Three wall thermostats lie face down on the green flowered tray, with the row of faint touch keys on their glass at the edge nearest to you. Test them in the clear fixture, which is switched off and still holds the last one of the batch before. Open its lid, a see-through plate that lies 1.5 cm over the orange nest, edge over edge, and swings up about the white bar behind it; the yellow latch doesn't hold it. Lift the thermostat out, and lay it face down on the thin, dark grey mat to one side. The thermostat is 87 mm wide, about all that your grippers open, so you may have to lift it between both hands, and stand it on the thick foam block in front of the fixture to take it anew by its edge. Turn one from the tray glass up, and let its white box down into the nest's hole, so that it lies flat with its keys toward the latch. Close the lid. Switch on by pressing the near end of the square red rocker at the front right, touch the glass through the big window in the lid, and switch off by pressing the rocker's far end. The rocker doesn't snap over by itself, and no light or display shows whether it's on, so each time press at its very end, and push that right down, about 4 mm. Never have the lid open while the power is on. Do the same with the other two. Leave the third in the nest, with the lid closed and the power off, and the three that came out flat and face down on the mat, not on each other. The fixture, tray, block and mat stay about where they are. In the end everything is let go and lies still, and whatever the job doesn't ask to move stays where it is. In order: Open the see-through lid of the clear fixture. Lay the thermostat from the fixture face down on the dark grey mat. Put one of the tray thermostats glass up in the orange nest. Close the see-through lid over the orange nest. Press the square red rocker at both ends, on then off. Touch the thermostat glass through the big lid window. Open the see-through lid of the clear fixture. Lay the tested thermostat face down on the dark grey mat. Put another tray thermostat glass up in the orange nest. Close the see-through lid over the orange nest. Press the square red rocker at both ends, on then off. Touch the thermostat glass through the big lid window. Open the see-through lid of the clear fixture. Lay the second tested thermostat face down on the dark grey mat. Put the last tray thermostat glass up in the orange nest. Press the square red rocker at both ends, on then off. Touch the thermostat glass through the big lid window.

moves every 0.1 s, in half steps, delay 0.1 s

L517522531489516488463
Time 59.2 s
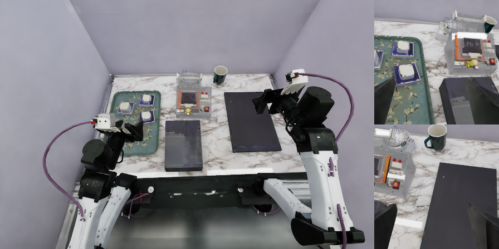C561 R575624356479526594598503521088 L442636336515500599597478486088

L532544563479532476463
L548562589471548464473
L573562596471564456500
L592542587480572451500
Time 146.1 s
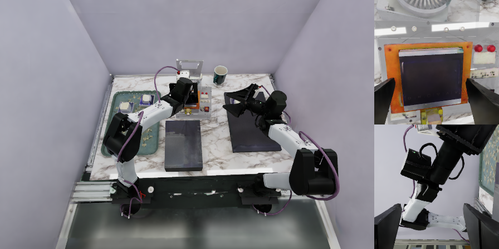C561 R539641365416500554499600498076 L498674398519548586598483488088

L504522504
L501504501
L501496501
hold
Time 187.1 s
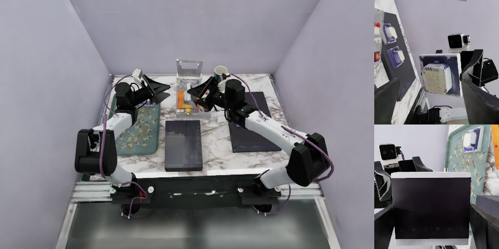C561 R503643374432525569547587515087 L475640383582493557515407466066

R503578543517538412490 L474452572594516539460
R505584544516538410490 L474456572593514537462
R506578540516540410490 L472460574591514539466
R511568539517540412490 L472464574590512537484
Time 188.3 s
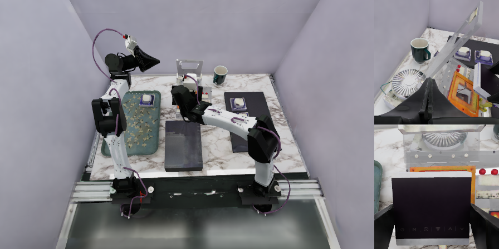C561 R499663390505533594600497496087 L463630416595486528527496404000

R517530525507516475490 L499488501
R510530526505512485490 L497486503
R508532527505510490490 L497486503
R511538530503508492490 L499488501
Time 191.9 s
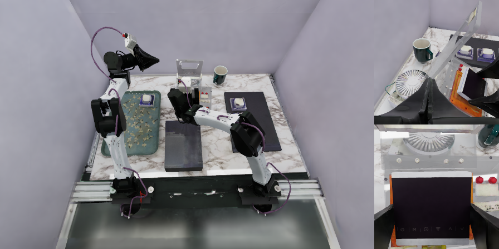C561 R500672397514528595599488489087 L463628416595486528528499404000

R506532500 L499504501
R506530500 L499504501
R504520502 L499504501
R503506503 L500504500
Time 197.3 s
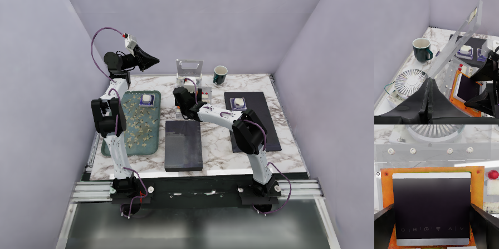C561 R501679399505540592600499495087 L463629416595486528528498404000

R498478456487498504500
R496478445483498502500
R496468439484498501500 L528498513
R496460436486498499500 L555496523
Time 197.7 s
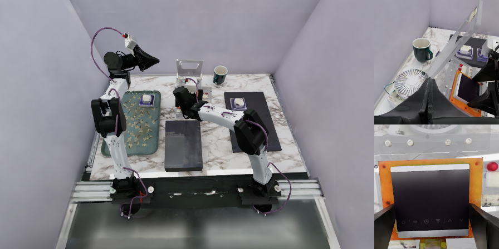C561 R501679396504546589600501495088 L463629416595486528528498404000

R499460442489498497500 L564494526
R499442445494498497500 L583490530
R497428449 L590492532
R494418454 L584500537
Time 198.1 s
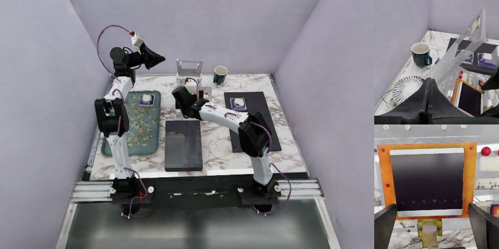C561 R502677390505552585600498495088 L474626419595485527527499404000

R522426459498500504500 L579512534
R553442463494500503500 L575526527
R568462468491500502500 L564530520494498503500
R586484473487500501500 L547528501
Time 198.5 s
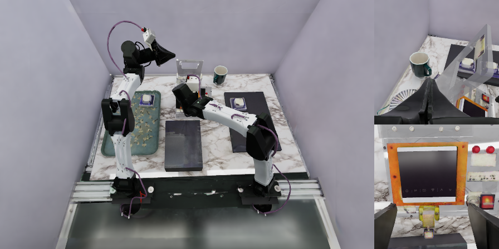C561 R505668386502553585600501497088 L485626421595485528528498404000

R595504477483500499500 L531526483500498506500
R596518475480496496500 L519528467500498508500
R565514476483494496500 L513510467503500506500
R562508476486492496500 L511480450511500509500
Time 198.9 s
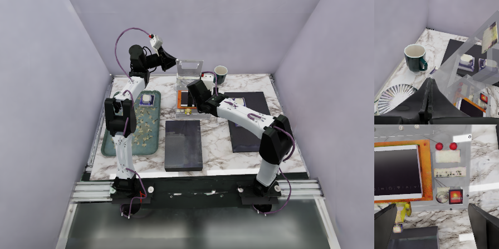C561 R521669385505560580600502493088 L488636420595490531530490405000

R564506475485492498500 L509470438515500511500
R582512472483492496500 L508484425511500515500
R565506476486492496500 L512484441511502512500
R565504476486492496500 L516502440506502519500
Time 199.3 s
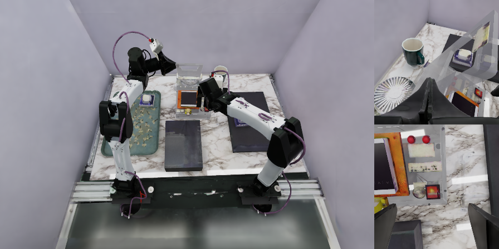C561 R532670384504566575600502493088 L487633412594493534534494406000

R564508475486490496500 L516524437500500524500
R559514473485490495500 L515536438496500525500
R544512477489492494500 L514546431493500531500
R517506480493490495500 L512554433493498534500
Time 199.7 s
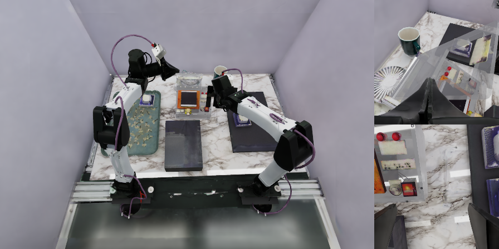C561 R541670383503570572600503493088 L488637405593503537537496407000

R498506480496490496500 L510550445493498528500
R497508481496492496460 L508562447491498529500
R501504483499494496460 L508570452491498532500
R499504484499494496460 L505558461494500527500
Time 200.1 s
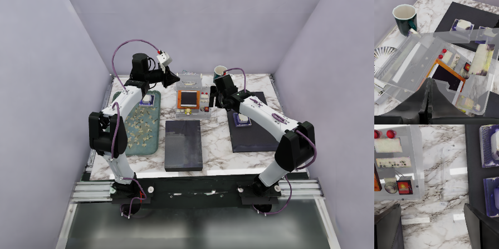C561 R541670382502571571600502495050 L488646399589519542543496410000

R501502486499494496460 L508564464493500528500
R496498493500496497460 L507568469491498529500
R496498496501498499470 L507552472495500524500
R497500497501498499492 L510556478493500525500
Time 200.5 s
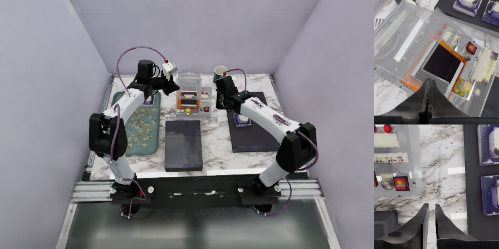C561 R542670381502571570600501497000 L488658395583534543547496412000

L509560486492498526500
L507562493493498525500
R497498503 L508566500492500521500
R470502514 L508560506493502517500
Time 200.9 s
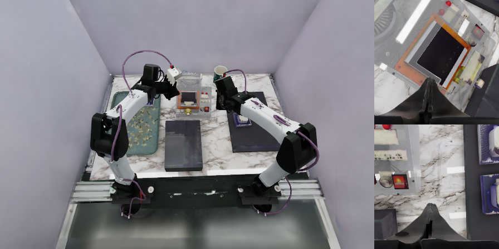C561 R542671380502571570600500498000 L488665394577545546552499414000

R444508524 L508558509492504512500
R419512535 L511548509494506511500
R431512537 L517528507497508506500
R449526533500510500500 L528510507497506506500
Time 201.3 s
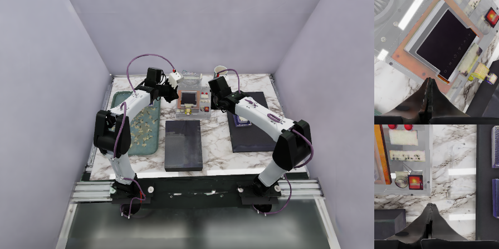C561 R531672382498571571600500502000 L486674395572553545554498416000

R464534529500512500500 L539494511497504508500
R477540526501512501500 L557468513495498512500
R486546523501510501500 L566454508491496514500
R492536518503508503500 L555462501490494509500
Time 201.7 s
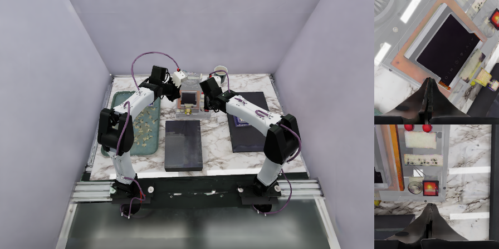C561 R528676384500572570600499501000 L491670398567558547556502417000

R496544517503508503500 L545476497485492511500
R499556514501508501500 L536494495482490510500
R501552513500508500500 L530502497484494509500
R499542514500508500500 L527518494487498504500
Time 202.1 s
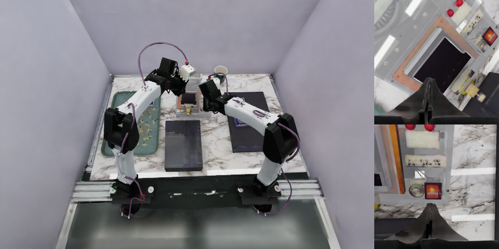C561 R527680384499571570600500501000 L496665398561563548561503420000

R498528515500508500500 L519528491490502501500
R499520514501508501500 L517530495493502498500
R501522513500508500500 L519528497494504497500
R501522513500508500500 L520532495495506494500
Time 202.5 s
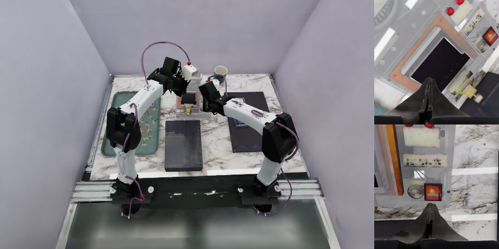C561 R527681385499571571600501500000 L496667398558566548562502422000

R501520510500506500500 L523530498497508494500
R501512507 L524530500497508494500
R501500504 L525524501499508493500
R501494501 L525520504500508492500
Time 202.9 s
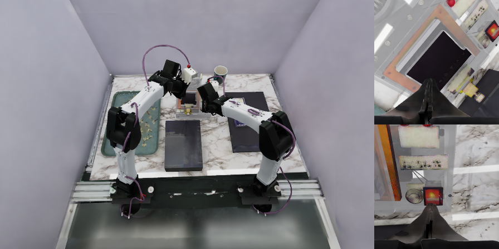C561 R527684386501571570600500498000 L495670397557567547563501422000

R500496500 L525520501499508493500
L525516501499508493500
L527510503500508492500
L525510501499508493500
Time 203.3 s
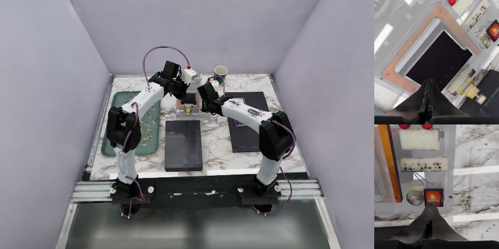C561 R527684386501571571600501497000 L495671397557567547563502422000

L525512501499508493500
L524510500499508493500
L524508500499508493500
L520506498499506493500
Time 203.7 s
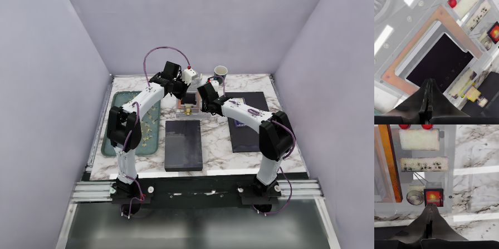C561 R527684386501571571600501497000 L497672398558566547562501421000

L514500495499506496500
L507498496
hold
hold
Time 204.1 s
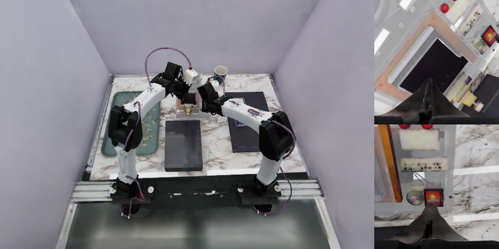C561 R527684386501571571600501497000 L499673397561565545560499420000

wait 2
R500506497497500497500
R500516497494500497500
R502526496493500495500
R504538496490500495500
R503548494488500492500
R503560494486500491500
R500566492485498489500
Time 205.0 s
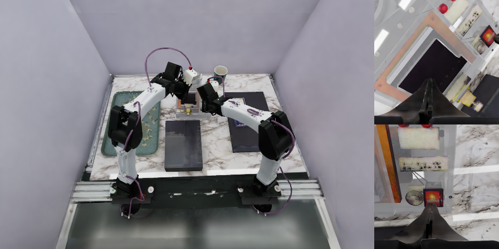C561 R527687386502572569600499497000 L499673397561565545560499420000

R502564493485500489500
R503554494488500492500
R505554493488500492500
R503534494490500495500
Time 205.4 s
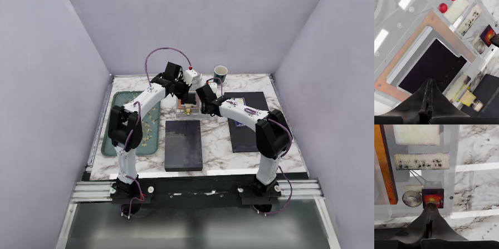C561 R527688386503573569600498497000 L499673397561565545560499420000

R500516494494500497500
R500490497499500501500
R499466499504500504500 L500498503
R500462500504500504500 L500498503
R500458500505500506500 L500496503
R500462506504500504500 L500496503
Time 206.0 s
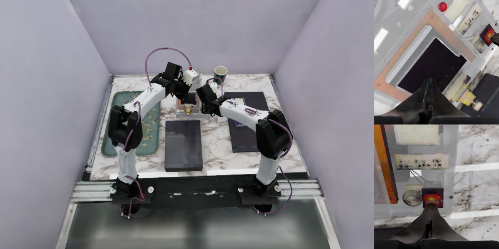C561 R527687385503572569600498497000 L499673397561566544560499420000

R499468511 L500496503
R499474517
R500474524
R500474530
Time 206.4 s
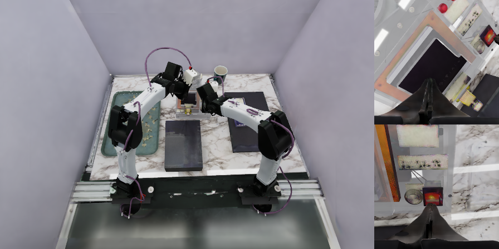C561 R526684386502571570600499497000 L499673397561565545560499420000

R501484526
R503494519
R504502513
R504506510
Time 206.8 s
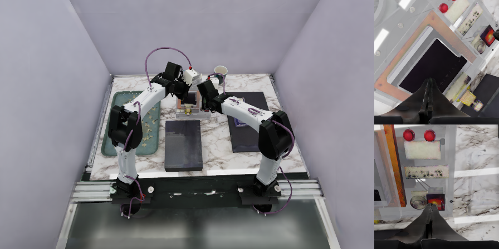C561 R526681388502570572600501496000 L499673397561565545560499420000

R502506511
R502504509
R501504504
hold
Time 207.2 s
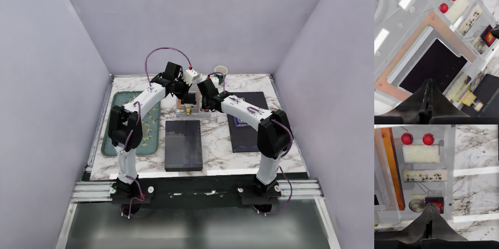C561 R527682389502571570600500497000 L499673397561565545560499420000

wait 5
L500506500
L500512500497500500500
L500516500
L500522500496500501500
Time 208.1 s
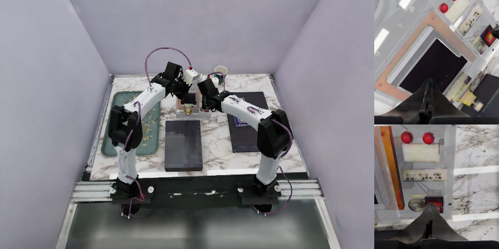C561 R527682389502571570600500497000 L499673397561566545560499420000

L500522500
L500520500496500501500
L500520500
L500522500496500501500
